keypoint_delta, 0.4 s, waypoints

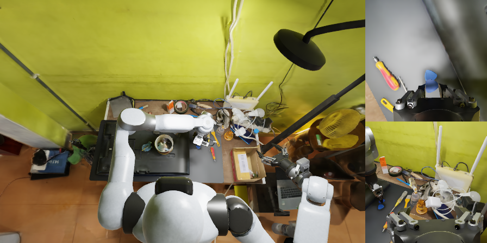R 421 957 291, -32 58 75, 91 -2 41, 90. L 115 1186 390, 0 100 1, -91 0 41, 27. Camera 1235, 1 91 41, 100 -1 0

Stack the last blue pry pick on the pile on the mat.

L498506496505499498497499501
